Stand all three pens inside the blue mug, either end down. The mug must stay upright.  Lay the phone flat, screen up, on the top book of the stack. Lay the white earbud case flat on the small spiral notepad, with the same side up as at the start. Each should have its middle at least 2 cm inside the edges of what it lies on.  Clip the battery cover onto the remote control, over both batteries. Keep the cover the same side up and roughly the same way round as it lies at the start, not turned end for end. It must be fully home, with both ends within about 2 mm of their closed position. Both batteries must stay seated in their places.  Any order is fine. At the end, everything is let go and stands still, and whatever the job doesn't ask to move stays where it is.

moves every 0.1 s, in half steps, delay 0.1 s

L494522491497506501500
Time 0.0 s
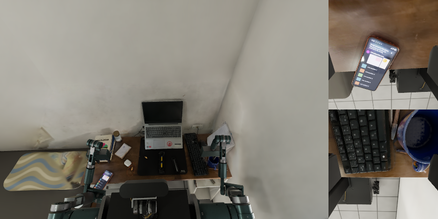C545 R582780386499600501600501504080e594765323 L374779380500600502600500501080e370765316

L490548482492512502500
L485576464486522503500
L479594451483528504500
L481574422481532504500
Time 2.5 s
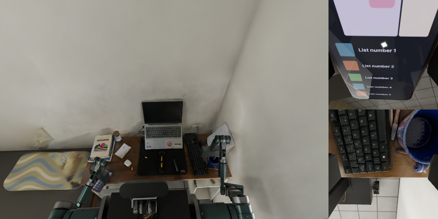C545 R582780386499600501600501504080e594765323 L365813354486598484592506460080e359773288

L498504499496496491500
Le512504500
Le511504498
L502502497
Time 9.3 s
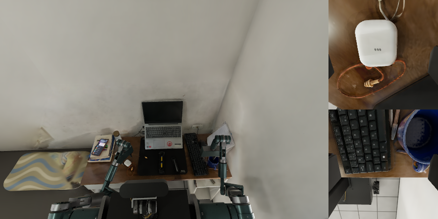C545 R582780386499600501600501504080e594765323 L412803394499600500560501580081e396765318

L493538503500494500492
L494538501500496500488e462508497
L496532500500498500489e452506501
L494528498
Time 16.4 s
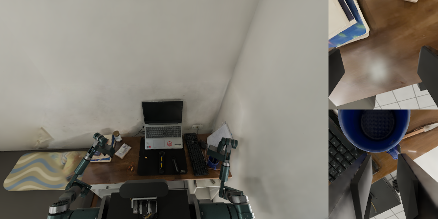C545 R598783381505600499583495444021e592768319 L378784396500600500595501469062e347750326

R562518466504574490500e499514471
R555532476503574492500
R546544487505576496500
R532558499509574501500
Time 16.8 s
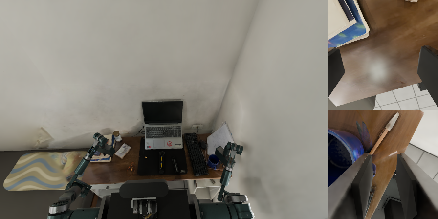C545 R611788375511599498538494408021e588771314 L378784396500600500595501469062e347750326

R525570509508572505500
R512560507506554506500
R507542507504538505500
R502520504502518504500
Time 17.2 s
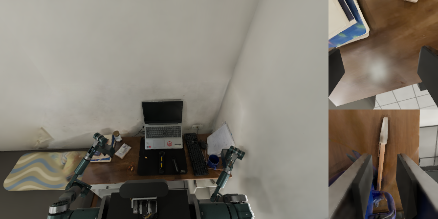C545 R617801376508600499491499400021e578772312 L378784396500600500595501469062e347750326

R500506500e505502496
hold
hold
hold
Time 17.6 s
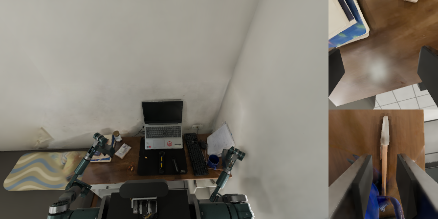C545 R617802377507600499486500401021e577772312 L378784396500600500595501469062e347750326

hold
R500520500
R501538498
R500544496
R499542497
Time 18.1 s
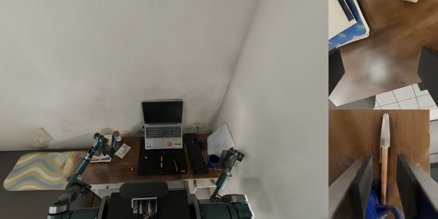C545 R617807377507600499486500401021e576773310 L378784396500600500595501469062e347750326

R499534497
R499526497
R498518499
R498514499
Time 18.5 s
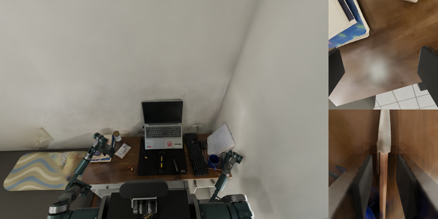C545 R617814377507600499486500401021e575774308 L378784396500600500595501469062e347750326

R500508500
hold
hold
hold
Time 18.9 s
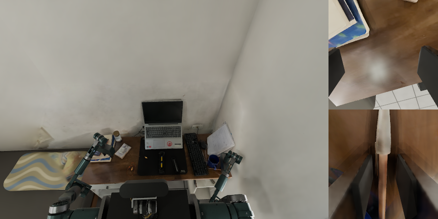C545 R617816376507600499486500401021e575774307 L378784396500600500595501469062e347750326

R500500500500500500480
R500500500500500500480
R500500500500500500490
R500500500500500500490
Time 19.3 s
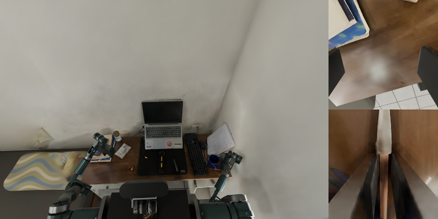C545 R617816376507600499486500401011e575774307 L378784396500600500595501469062e347750326

R500500500500500500490
R498492485500496500490
R496486469500494500490
R496468465497492493490
R495448464493490489490
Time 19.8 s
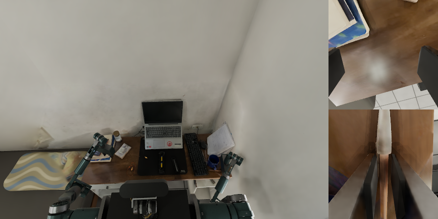C545 R616813372507600499489500401011e575775305 L378784396500600500595501469062e347750326

R494414480487496473490
R498386499481502455490
R492376523485502445490
R485374538488500440490
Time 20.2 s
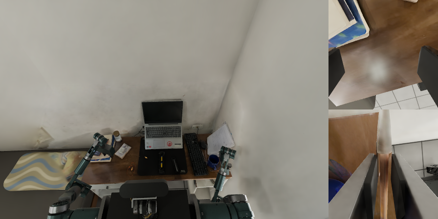C545 R615793368532594487489490401011e579773309 L378784396500600500595501469062e347750326

R476386553492496434490e538462571
R477394566499494426490e529458570
R476422563499492423490
R479444555500492422490
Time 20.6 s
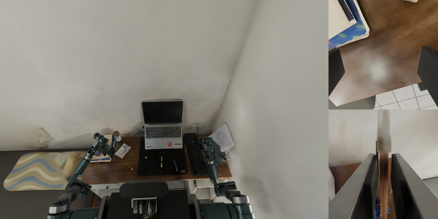C545 R612770379575563483484493402011e585765323 L378784396500600500595501469062e347750326

R485462543501494439490
R486478529501494458490
R491488514500496478490
R498498503
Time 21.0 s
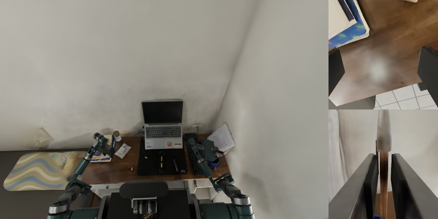C545 R608762387595528487487499401011e584762327 L378784396500600500595501469062e347750326

hold
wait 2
R496528500
R492554502
R488570500
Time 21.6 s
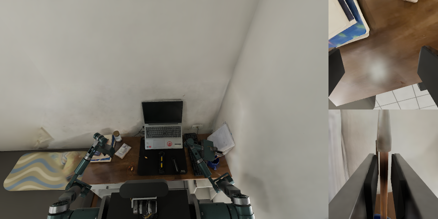C545 R608765388596527487487500401011e583763327 L378784396500600500595501469062e347750326

R487580499
R488568500
R491554499
R494544498
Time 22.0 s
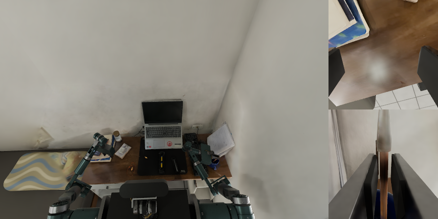C545 R606781388596527487487500401011e578765323 L378784396500600500595501469062e347750326

R494534498
R496518500
R498504499
hold
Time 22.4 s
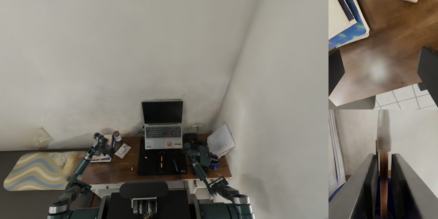C545 R605786388596527487487499401011e576765323 L378784396500600500595501469062e347750326

hold
R500500500500500500514
R500500500500500500509
hold
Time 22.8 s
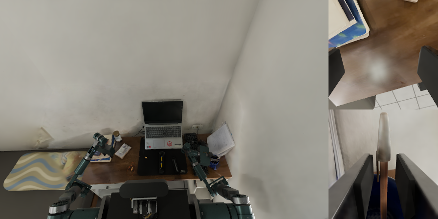C545 R605786388596527487487499401021e576765323 L378784396500600500595501469062e347750326

hold
hold
hold
hold
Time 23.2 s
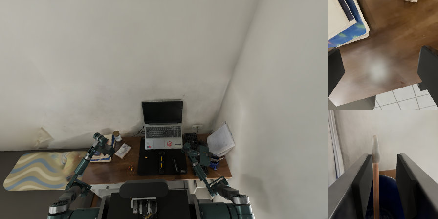C545 R605786388596527487487499401021e575765323 L378784396500600500595501469062e347750326

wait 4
R479486503499500502494
R457470508499500502494
R455476526488482516500
R461490539475468529500
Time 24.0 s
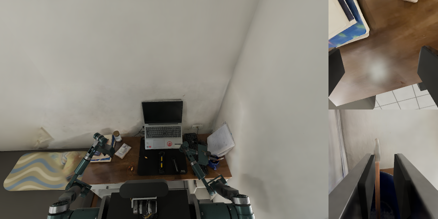C545 R599783389595530489490496401016e574764324 L378784396500600500595501469062e347750326

R474504545468458536500
R481514552462450545500
R486516552461448546500
R487520551461448546500
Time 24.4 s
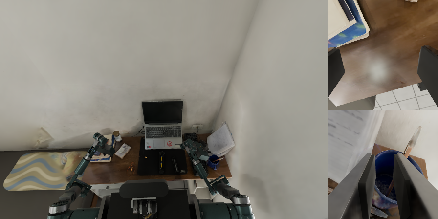C545 R593785400582557509529472408016e577764325 L378784396500600500595501469062e347750326

R489524547461448546500
R491526544461450546500
R497532531461450546500
R500538522461450546500
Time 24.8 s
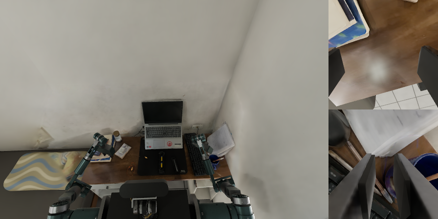C545 R589791410550586514573467440016e584762328 L378784396500600500595501469062e347750326

R505544508461452546500
R510544499463452547500
R509536496472464537500
R509526496479476525500
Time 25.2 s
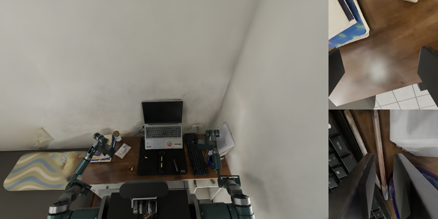C545 R589801411514599499597486480016e592758333 L378784396500600500595501469062e347750326

R506512499490486512500
R504502500
hold
hold
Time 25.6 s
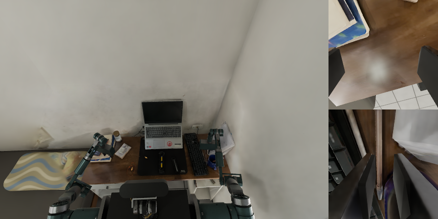C545 R590803411506600493599493489016e594756335 L378784396500600500595501469062e347750326

R497516501503502502500
R496530500507504507500
R497530498504504505500
R501528498
R500524500
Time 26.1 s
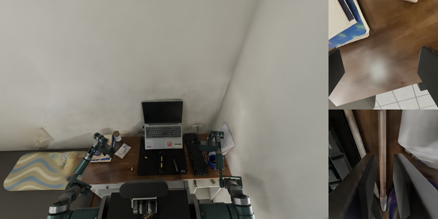C545 R590808412503600496599497487016e594759332 L378784396500600500595501469062e347750326

R500522500
R498512499
hold
hold
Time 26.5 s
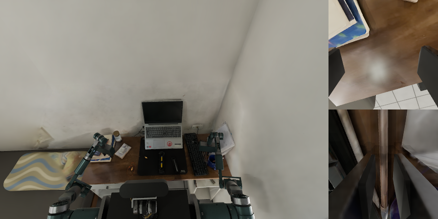C545 R590812411503600496599497487016e593759331 L378784396500600500595501469062e347750326

hold
R503510499
R503520499
R501518498
R500514500
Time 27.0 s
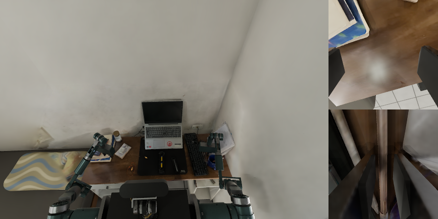C545 R590814412503600496599497487016e593760331 L378784396500600500595501469062e347750326

R500506500
hold
hold
hold
R500500500500500500485
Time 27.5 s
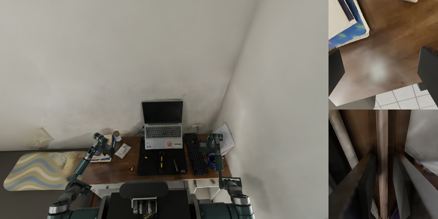C545 R590815412503600496599497487016e593760331 L378784396500600500595501469062e347750326

R500500500500500500485
R500502500500500500494
R500500500500500500494
R500500500500500500494
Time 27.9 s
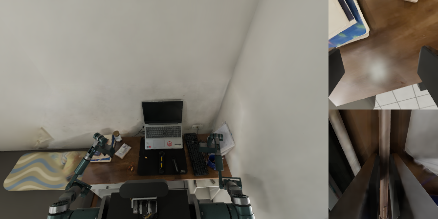C545 R590816412503600496599497487007e593760331 L378784396500600500595501469062e347750326

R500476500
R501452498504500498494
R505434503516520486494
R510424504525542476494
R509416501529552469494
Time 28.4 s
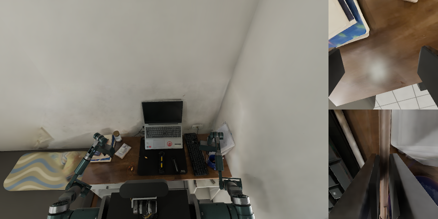C545 R591804412511599503596491475004e592760330 L378784396500600500595501469062e347750326

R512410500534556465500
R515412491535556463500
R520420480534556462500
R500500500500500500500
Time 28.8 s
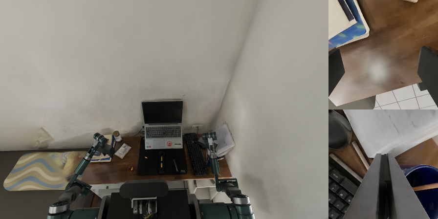C545 R596785410542589515571478433000e588762328 L378784396500600500595501469062e347750326

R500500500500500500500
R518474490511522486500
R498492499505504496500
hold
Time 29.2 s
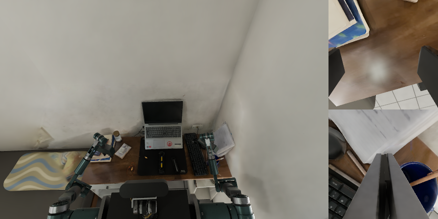C545 R596783409546587516566478428000e587762328 L378784396500600500595501469062e347750326

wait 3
R492514509489488510514
R487530518481474519514
R487548518473462528505
R480562516463454536500
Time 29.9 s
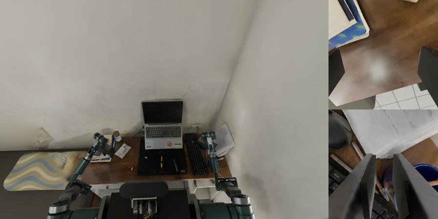C545 R594788411535593512578478441014e588761330 L378784396500600500595501469062e347750326

R487568501462454537500
R493572489463456536500
R498558489476472523500
R499546490487484513500
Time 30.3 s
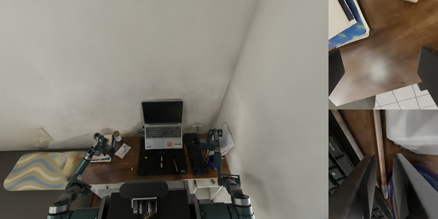C545 R591803411509599493596490475014e591757334 L378784396500600500595501469062e347750326

R499540494494492506500
R501536498
R501520498
R499506497
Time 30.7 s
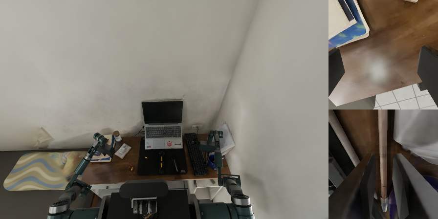C545 R591810410505599490598493480014e592757334 L378784396500600500595501469062e347750326

hold
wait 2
R500510500
R500522500
R500522500
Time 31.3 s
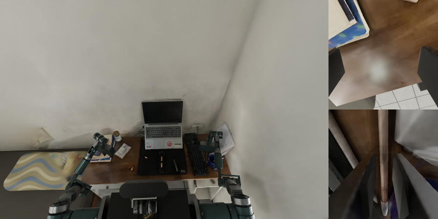C545 R591812410505599490598493480014e591758334 L378784396500600500595501469062e347750326

R500516500
R500508500
hold
hold
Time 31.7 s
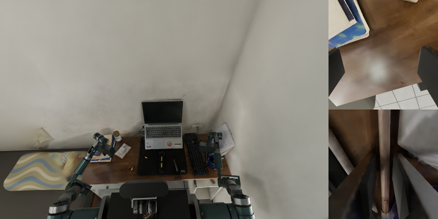C545 R591815410505599490598493480014e591758333 L378784396500600500595501469062e347750326

hold
R500502500
R500506500
hold
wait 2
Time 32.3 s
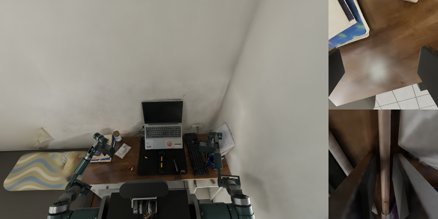C545 R591816410505599490598493480014e591758333 L378784396500600500595501469062e347750326

hold
R500500500500500500486
R500500500500500500486
R500500500500500500495
R501500498500500500495
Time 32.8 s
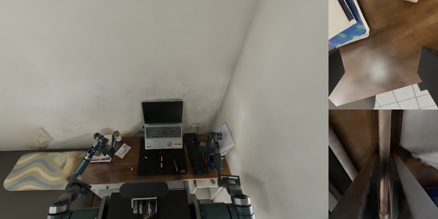C545 R590816410505599490598494480006e591758333 L378784396500600500595501469062e347750326

R501502498500500500495
R497486501
R494468501500502500495
R497450505508516491495
R498434506513528482495
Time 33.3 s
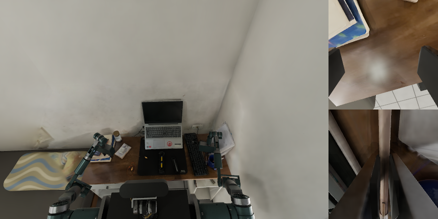C545 R591811410506599491597492477006e590758334 L378784396500600500595501469062e347750326

R502420508524540470495
R508416510533552459495
R511412498534554458495
R516414486532554457495
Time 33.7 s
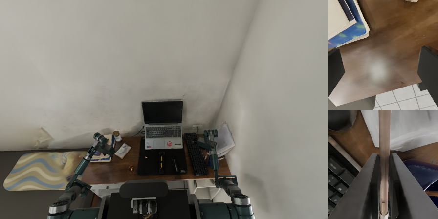C545 R593794411531595503578477442006e586759333 L378784396500600500595501469062e347750326

R522414476533552455495
R527418465532552457495
R534434462534552453495
R528452463533548452495
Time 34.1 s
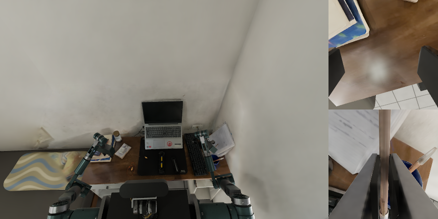C545 R599776405564577505537475411006e583760332 L378784396500600500595501469062e347750326

R526466462532546454495
R529474462533546452495
R524484470524536463495
R517488480517526473495
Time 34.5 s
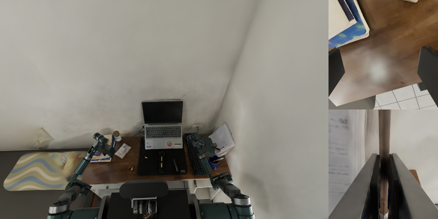C545 R606768396587549493496493400006e581760331 L378784396500600500595501469062e347750326

R506494490509512486495
hold
hold
hold
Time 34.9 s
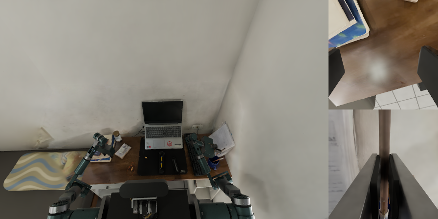C545 R607767394590542488487499401006e580760331 L378784396500600500595501469062e347750326

hold
R497522501
R492544502
R488560500
R488568500
R488560500
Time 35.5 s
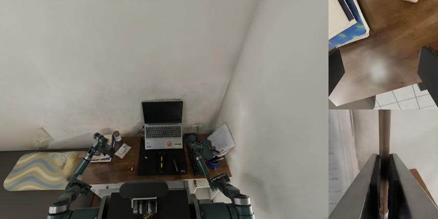C545 R606777394590541488487499401006e578762329 L378784396500600500595501469062e347750326

R491548499
R493536500
R494528498
R497516498
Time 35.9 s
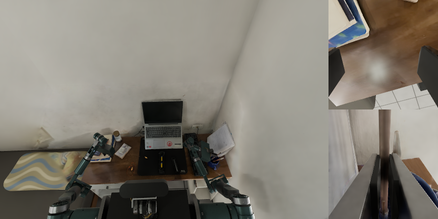C545 R604786395590541488487499401006e575763327 L378784396500600500595501469062e347750326

R500504500
hold
hold
hold
R500500500500500500514
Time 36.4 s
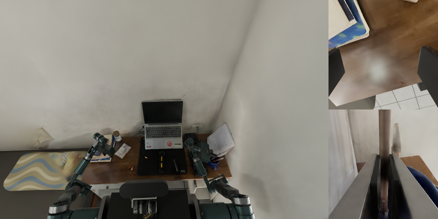C545 R604788394590541488487499401006e574763327 L378784396500600500595501469062e347750326

R500500500502500501514
R500500500502500501505
hold
hold
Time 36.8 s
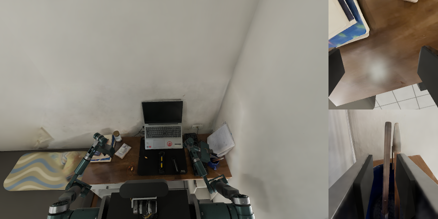C545 R604788394590542488487499401020e574763327 L378784396500600500595501469062e347750326

hold
hold
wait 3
R482484503500500500495
R464466505500500500495
